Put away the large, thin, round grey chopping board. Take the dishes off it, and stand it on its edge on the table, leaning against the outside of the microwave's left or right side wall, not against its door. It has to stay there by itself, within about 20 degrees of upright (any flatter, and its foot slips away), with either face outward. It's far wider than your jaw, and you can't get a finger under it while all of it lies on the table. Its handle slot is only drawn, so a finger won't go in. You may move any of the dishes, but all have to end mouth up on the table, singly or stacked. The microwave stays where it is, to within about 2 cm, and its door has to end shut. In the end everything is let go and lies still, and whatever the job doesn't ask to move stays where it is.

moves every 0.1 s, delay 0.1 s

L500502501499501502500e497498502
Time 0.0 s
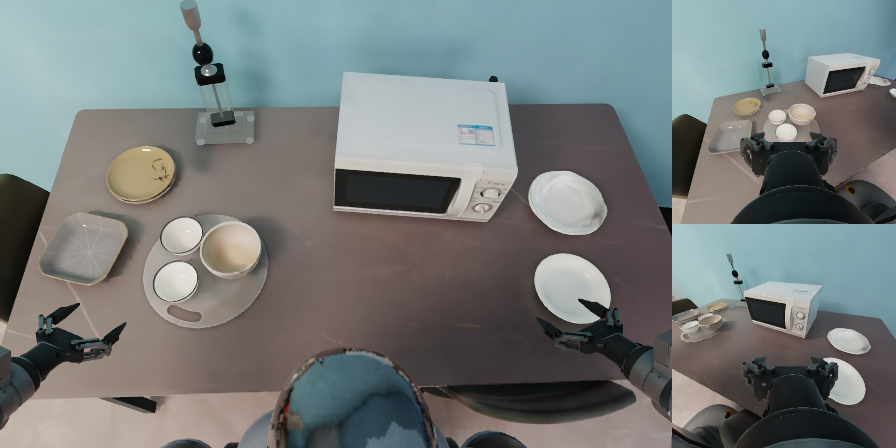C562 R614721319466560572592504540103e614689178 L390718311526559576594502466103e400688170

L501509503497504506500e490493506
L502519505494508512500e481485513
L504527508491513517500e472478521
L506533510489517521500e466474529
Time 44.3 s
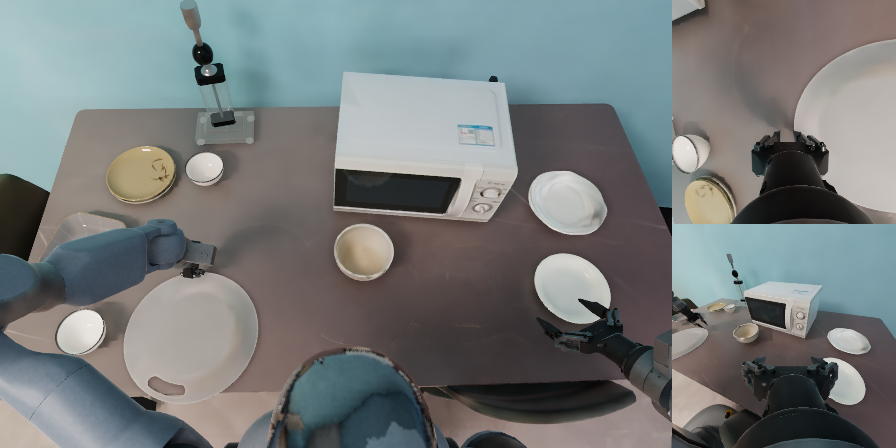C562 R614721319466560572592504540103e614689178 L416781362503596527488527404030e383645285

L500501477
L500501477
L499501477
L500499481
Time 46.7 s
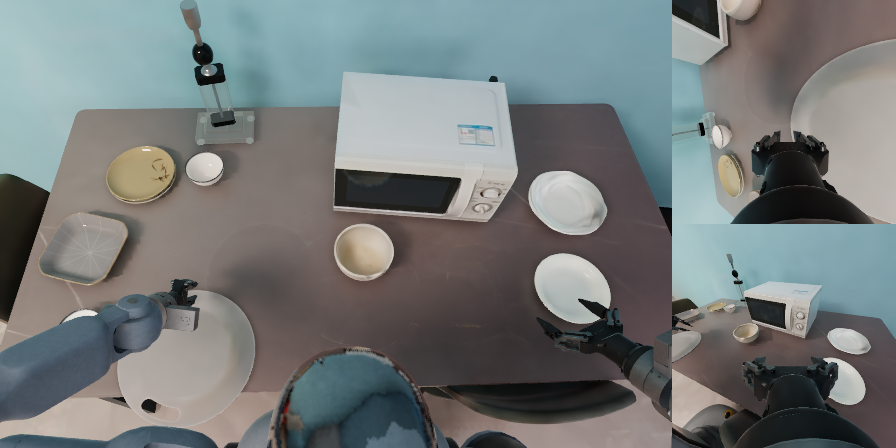C562 R614721319466560572592504540103e614689178 L416771343507584554490555417030e366655243

hold
L501501501e500502499
L504502504503501498500e498509495
L506503508507501496500e497518488
L506505510510501494500e496527481
L506504510513501493500e497534474
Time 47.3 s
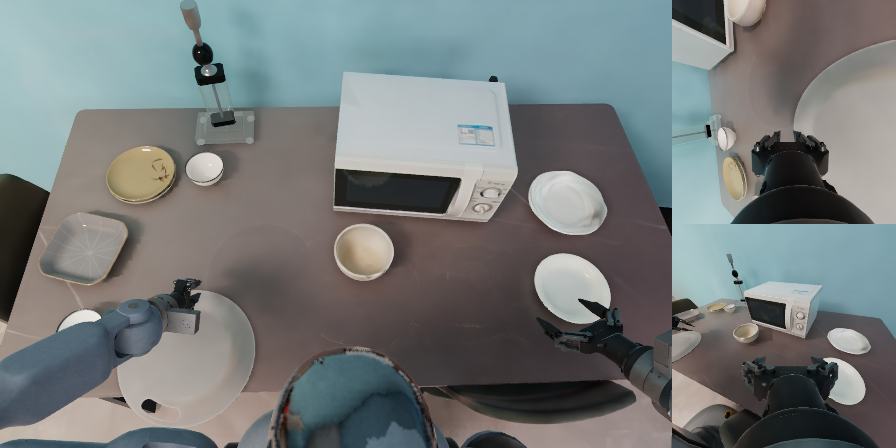C562 R614721319466560572592504540103e614689178 L419772345511579560490561421030e365660240

L504503509515500492500e499539467
L500504503517499492500e502541459
L493502497518498492500e507542451
L488502487518497493500e513540443
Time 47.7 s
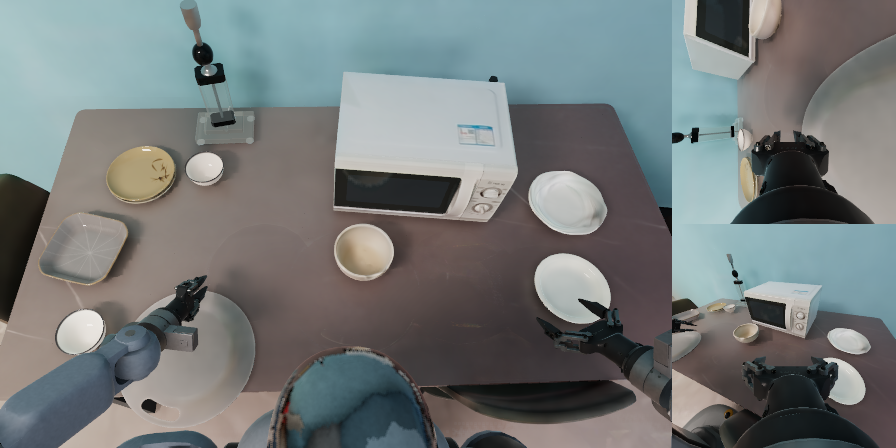C562 R614721319466560572592504540103e614689178 L421771348520560577497579439030e366675225

L481501478518495495500e520536437
L476502465517494497500e528529431
L473502453515494498500e535521428
L472504441513494500500e542512428
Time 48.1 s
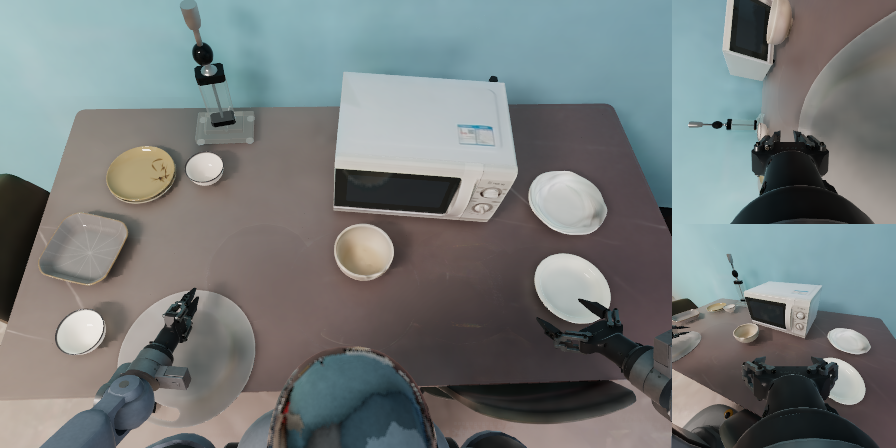C562 R614721319466560572592504540103e614689178 L416770338519536592504593463030e377689200

L474504432511494502500e548503430
L478505424509495503500e553494434
L482504419506495503500e556487440
L486503417503495504500e558480447
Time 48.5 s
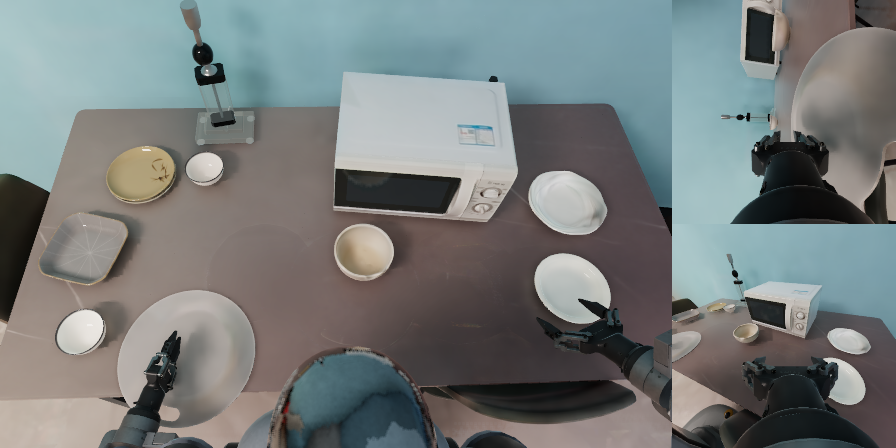C562 R614721319466560572592504540103e614689178 L409770310512520597503598479030e398690173

L492501419502496504500e557476456
L497499423500497503500e554474465
L500499429498498503500e550474472
L501498439498498502500e544476479
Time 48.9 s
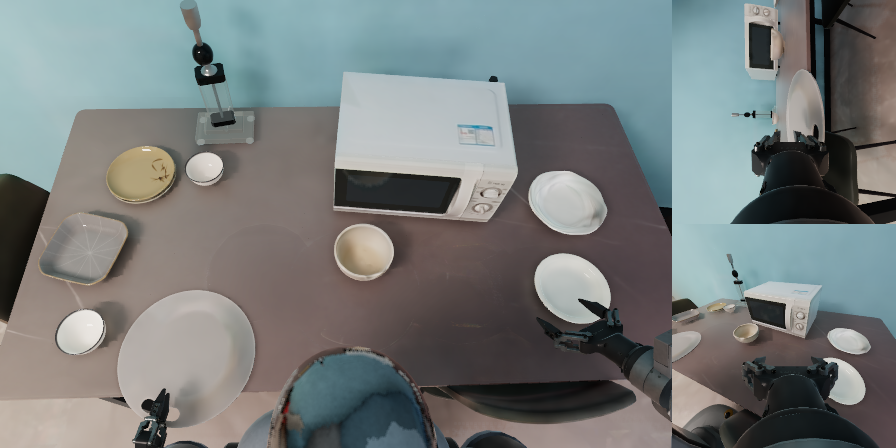C562 R614721319466560572592504540103e614689178 L410769278508517598500598483030e420681157

L502497451498498502500e536480486
L502498463497498501500e526484491
L500499478e515489495
L498500491e506496498
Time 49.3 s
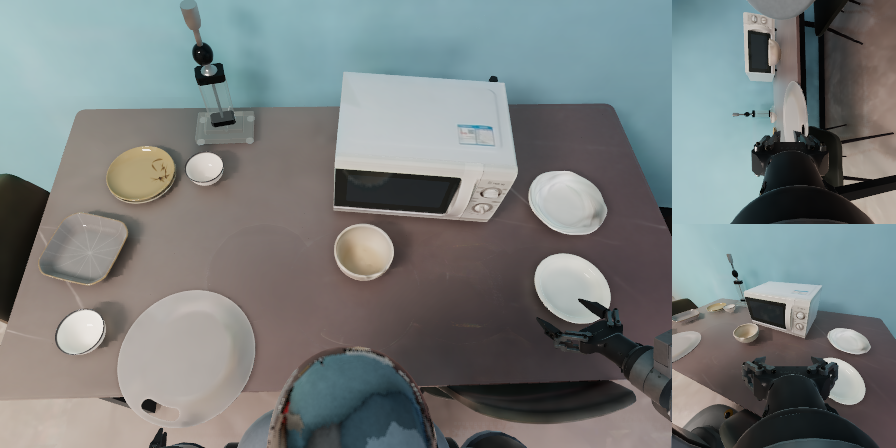C562 R614721319466560572592504540103e614689178 L412768260506520598499598480030e434674151

L498500498
L498500498
L499501498
L499501499
L498501499
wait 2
